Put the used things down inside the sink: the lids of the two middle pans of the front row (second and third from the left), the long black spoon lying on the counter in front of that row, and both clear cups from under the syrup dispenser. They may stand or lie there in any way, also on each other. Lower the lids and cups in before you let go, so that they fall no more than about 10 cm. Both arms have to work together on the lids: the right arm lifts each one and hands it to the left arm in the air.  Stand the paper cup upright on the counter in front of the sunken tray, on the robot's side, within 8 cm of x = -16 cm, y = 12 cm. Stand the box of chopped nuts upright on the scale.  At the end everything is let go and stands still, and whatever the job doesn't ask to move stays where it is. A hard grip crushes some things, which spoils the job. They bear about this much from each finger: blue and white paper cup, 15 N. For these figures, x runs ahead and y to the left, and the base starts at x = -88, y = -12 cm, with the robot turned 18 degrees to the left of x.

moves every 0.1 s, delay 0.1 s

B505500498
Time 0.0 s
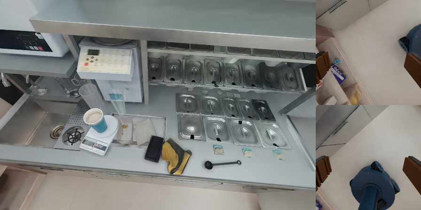C554 R597627199497596528573521434068 L348627198504596529582513444068 E500540

B510500499
B515500500
B518500500
B519501500
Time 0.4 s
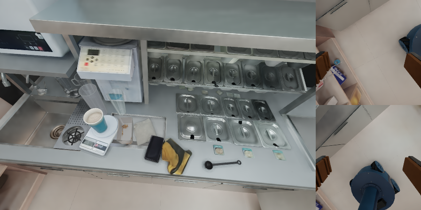C554 R597627201497596527572521434068 L348627200504596529582514444068 E500540

B519501500
B519501500
B518501500
B518501500
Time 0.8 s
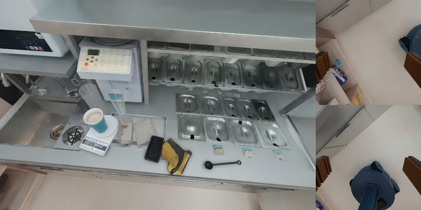C554 R597627206497596527572521434068 L348627205504596529582514444068 E500540

B518501500
B519501500
B519501500
B519501500
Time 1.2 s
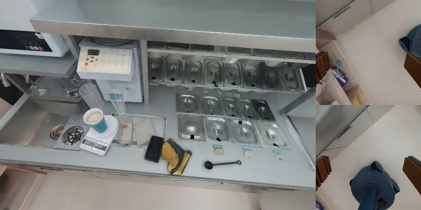C554 R597627211497596527572521434068 L348627210504596529582513444068 E500540

B519501500
B519501500
B519501501
B518501500
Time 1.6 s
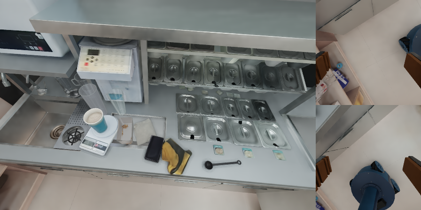C554 R597627216497596527572521434068 L348627215504596529582513444068 E500540

B518501500
B518501500
B518501500
B519501500
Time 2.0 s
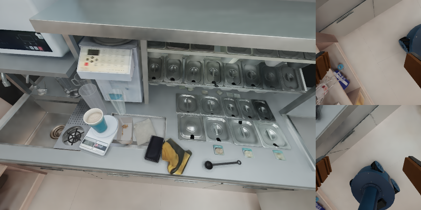C554 R597627221497596527572521434068 L348627220504596529582513444068 E500540

B519501501
B519501501
B519501500
B519501500
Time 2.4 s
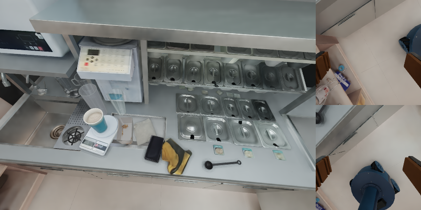C554 R597627226497596527572521434068 L348627225504596529582513444068 E500540

B519501500
B519501500
B519501500
B518501500
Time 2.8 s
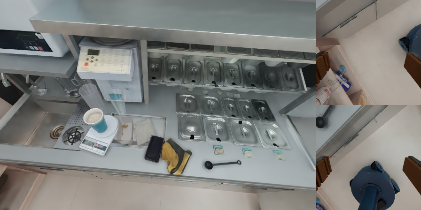C554 R597627231497596527572521434068 L348627230504596529582513444068 E500540

B518501500
B518501500
B518501500
B519501500
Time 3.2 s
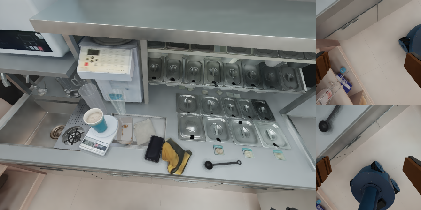C554 R597627236497596527572521434068 L348627235504596529582513444068 E500540

B519501501
B519501501
B519501500
B519501500
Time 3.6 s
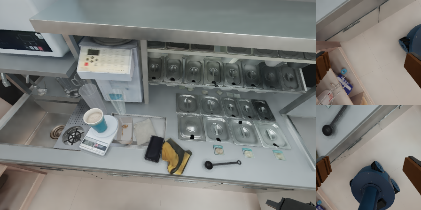C554 R596627241497596527572521434068 L348627240504596529582513444068 E500540

B519501500
B519501500
B518501500
B518501500
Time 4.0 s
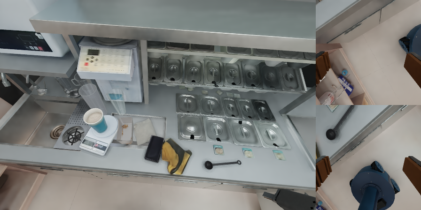C554 R596627246497596527572521434068 L348627245504596529582513444068 E500540

B518501500
B518501501
B519501501
B519501500
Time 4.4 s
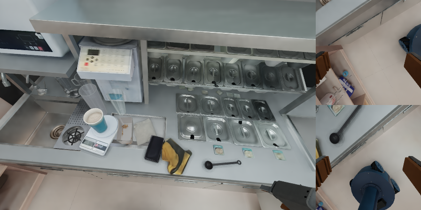C554 R596627251497596527573521434068 L347627250504596529582513444068 E500540

B519501500
B519502500
B519502500
B519501500
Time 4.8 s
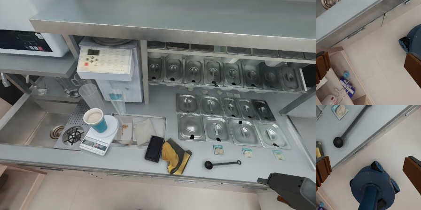C554 R596627256497596527573521434068 L347627255504596529582513444068 E500540

B519501500
B519501501
B518501500
B518501500
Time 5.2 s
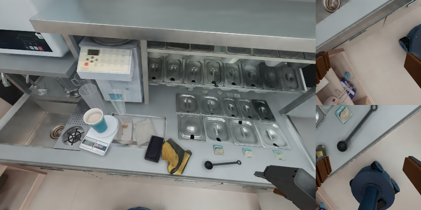C554 R596627261497596527573521434068 L347627260504596529582513444068 E500540

B518501500
B519501501
B519501501
B519501500
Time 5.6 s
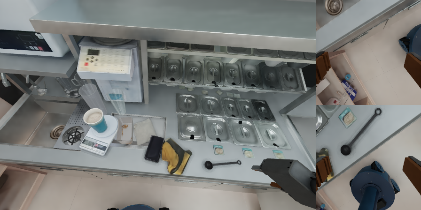C554 R596627266497596527573521435068 L347627264504596529582513444068 E500540

B519501500
B519501500
B519501500
B519501500
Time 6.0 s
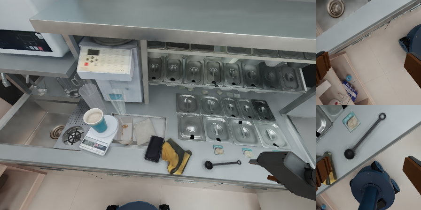C554 R595627271497596527573521435068 L347627269504596529582513444068 E500540

B518501500
B518501500
B518501501
B519501501
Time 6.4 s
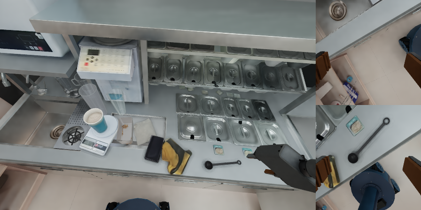C554 R595627276497596527573521435068 L347627274504596529582513444068 E500540

B519501500
B519501500
B519501500
B519501500
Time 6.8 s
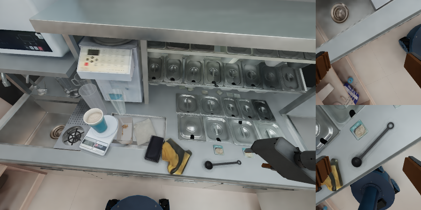C554 R595627281497596527573521435068 L346627279504596529582513444068 E500540

B518501500
B513501500
B508501501
hold
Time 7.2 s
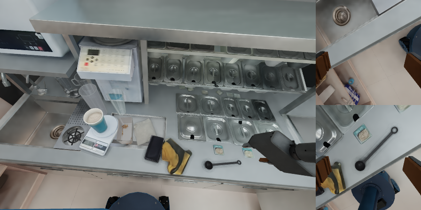C554 R595627285497596527573521435068 L346627284504596529582513444068 E500540

hold
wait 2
L509498511502498499500
L519495523505495498500
L528492534507493497492
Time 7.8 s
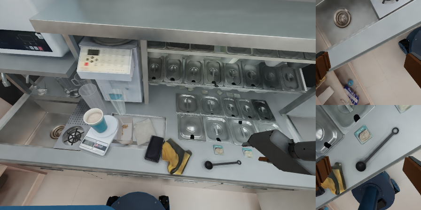C554 R595627286497596527573521435068 L349626287504595531583514447068 E500540

L534491542508492496492
L537491545509492495491
L538491545510491495493
L539490544511490495491
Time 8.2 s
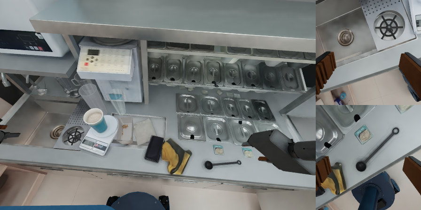C554 R595627286497596527573521435068 L363622305505590544591514460058 E500540

L539490543512489495493
L540490542514487494492
L541490542515486493493
L543490541516485493491
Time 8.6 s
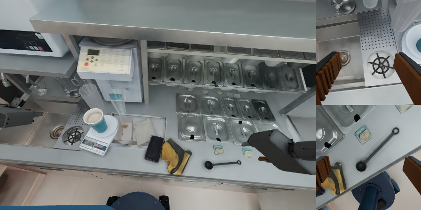C554 R595627286497596527573521435068 L379617324503579561598510482047 E500540

L543490540518484492493
L542493540517486493493
L542497541515487494494
L533506534508492497500
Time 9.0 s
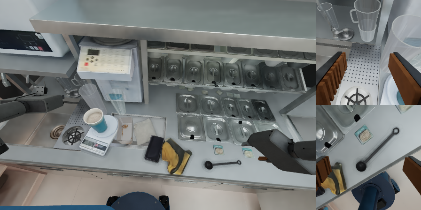C554 R595627286497596528573521435068 L395614342494561579600499508038 E500540

L525514526503498499500
L512509513
L504503503
hold
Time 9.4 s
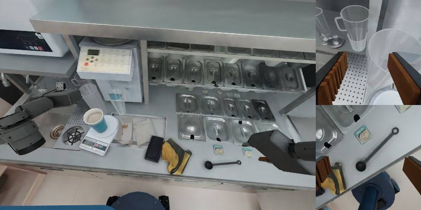C554 R595627286497596528573521435068 L404617351492557582599497512037 E500540

hold
L501507509
L502514517
L501518522
L499519525
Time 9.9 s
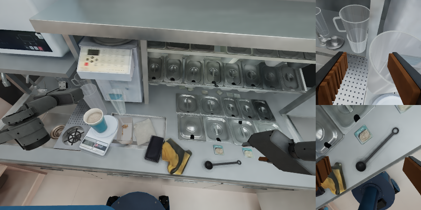C554 R595627286497596528573521435068 L404621355492557582599496513037 E500540

L499515519
L500510512
L500504506500500500464
L500501502500500500464
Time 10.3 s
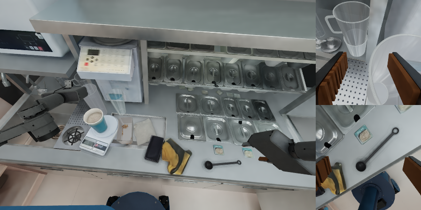C554 R595627286497596528573521435068 L403626362491557582599496513024 E500540

L500500500500500501489
hold
hold
hold
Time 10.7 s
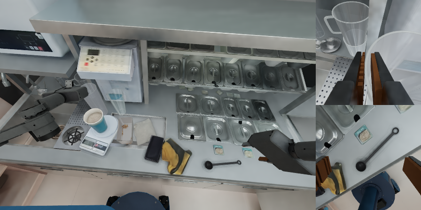C554 R595627286497596528573521435068 L404626363491557582599497513005 E500540

L498495491505500499496
L497489482510500499496
L492489477514500499496
L490491475515500499496
L493495486509500500496
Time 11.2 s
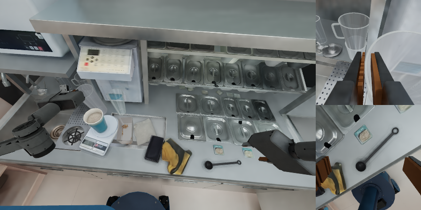C554 R595627286497596528573521435068 L403622355493543590599493511005 E500540

L497499497
hold
hold
hold
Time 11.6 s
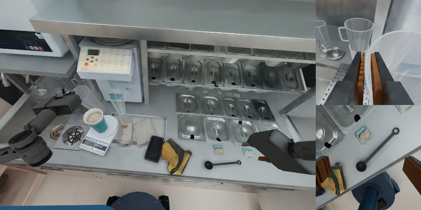C554 R595627286497596528573521435068 L401621352492539592599493511005 E500540

L484499500500503501496
L468498501500506501496
L449498502500508501496
L439497502500510502496
L433496502500510502496
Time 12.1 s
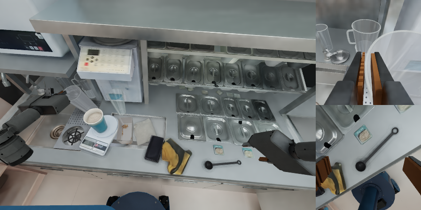C554 R595627286497596528573521435068 L387621353502539592600496499005 E500540

L434496501500510501496
L434496501500510501496
L434496501500510500496
L440507505499509499496
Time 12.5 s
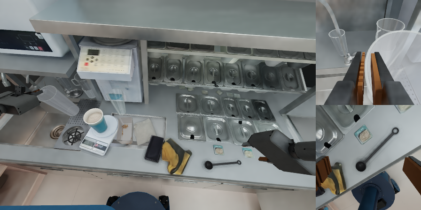C554 R595627286497596528573521435068 L360620353516540590598502482005 E500540

L446519508498508499496
L471539512495504499496
L492555516493500499496
L503562518493501501496
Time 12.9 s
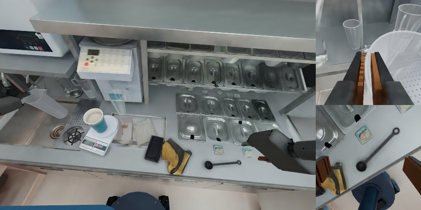C554 R595627287497596528573521435068 L341632357524544586596500473005 E500540

L503561518493501501496
L504557519494500500496
L505554520494500500496
L505548521494501500496
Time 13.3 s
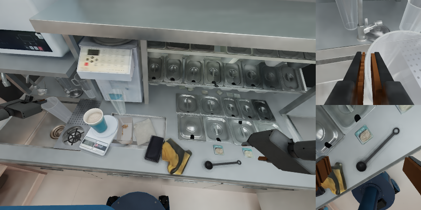C554 R595627287497596528573521435068 L342656365523552582596499473005 E500540

L506542523495500500496
L505530515
L504521507
L501510503499501500530
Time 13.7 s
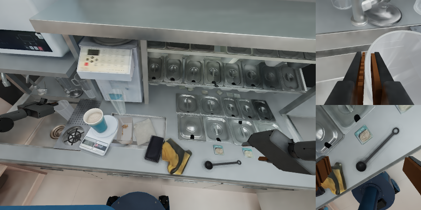C554 R595627286497596528573521435068 L344672373524557579596497473005 E500540

L502503501499501500530
L501500500500500500512
hold
hold
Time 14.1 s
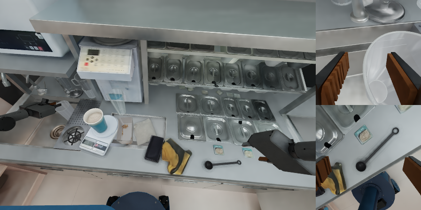C554 R595627286497596528573521435068 L344674373524557578596497472034 E500540

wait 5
L497487490
L494475481
L491462470495502502500
L493454461491505503500
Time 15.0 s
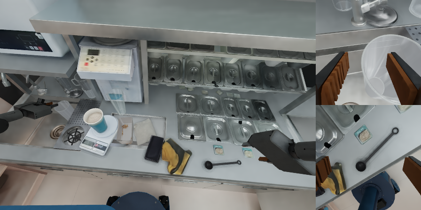C554 R595627286497596528573521435068 L343667367525559577596497471034 E500540

L498450459490505503500
L502451460489505503500
L518452468493503502500
L533453476498501502500
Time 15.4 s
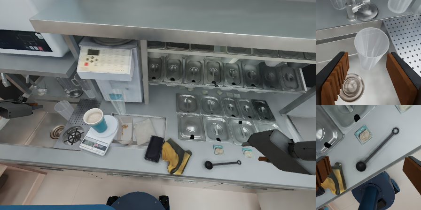C554 R595627286497596528573521435068 L344647351527571565594496466034 E500540

L544458485502499502500
L550462492505497501500
L555466495506498501500
L556469496506498501500
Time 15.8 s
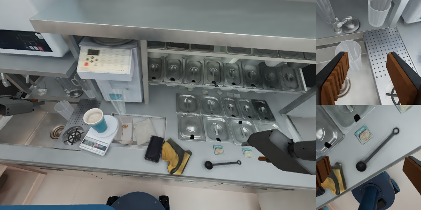C554 R595627286497596527573521435068 L363629345524569568595497469034 E500540

L559476499504497500500
L561482502503498499500
L563490505502499499500
L564497507501499499500
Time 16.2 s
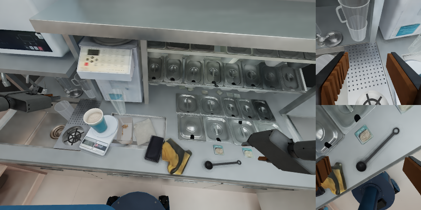C554 R595627287497596527573521435068 L388620345522565573596497473034 E500540

L565501509500499498500
L565504510500499498500
L563508513500500498500
L562510515499500498500
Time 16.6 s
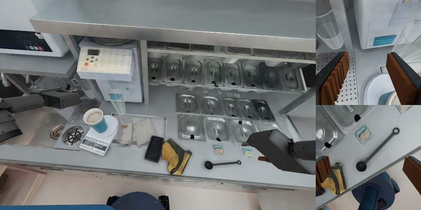C554 R595627287497596527573521435068 L414620350522564574597494476034 E500540

L549514516
L536518517
L517511511
L506503502
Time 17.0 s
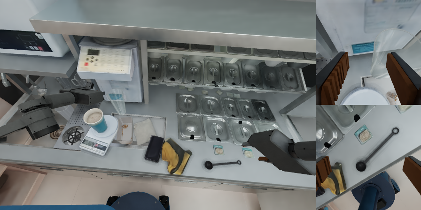C554 R595627286497596528573521435068 L432626357523564573597493476034 E500540

hold
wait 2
L505507507
L510515514
L511520518
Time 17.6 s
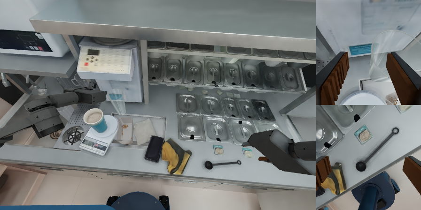C554 R595627286497596528573521435068 L434628360523564573597492476034 E500540

L510520521
L507516516
L505511510
L503505505500500500466
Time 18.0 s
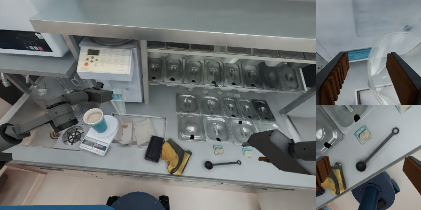C554 R595627286497596528573521435068 L437635367523564573597492476034 E500540

L501501501500500500466
L500500500500500500491
hold
hold
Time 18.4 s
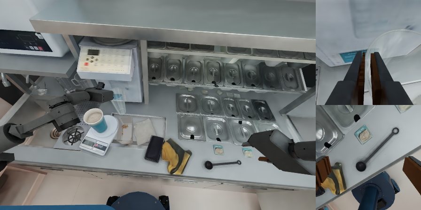C554 R595627286497596528573521435068 L438636368523564573597493476005 E500540

hold
L499494491507500500497
L497488481513500499497
L492487477517500499497
L490489475519500499497
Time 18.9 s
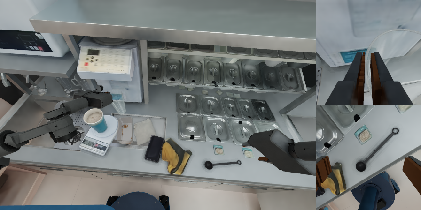C554 R595627286497596528573521435068 L437633363524554581597495475005 E500540

L492494486512500500497
L497499497503500500497
hold
hold
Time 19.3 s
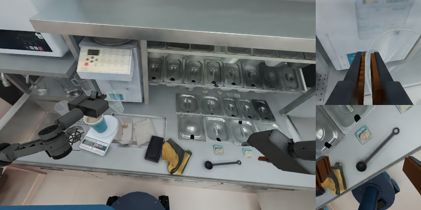C554 R595627287497596528573521435068 L435632357524543587597498475005 E500540

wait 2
L484499502
L468498504
L450497507
L440497508500501500497
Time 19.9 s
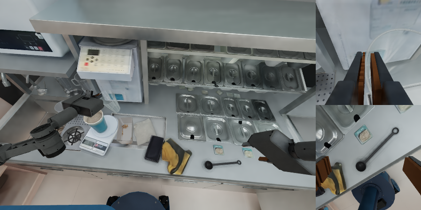C554 R595627286497596528573521435068 L426631358524543587597498474004 E500540

L435496508
L435496506
L436492500498500500497
L437488493496500500497
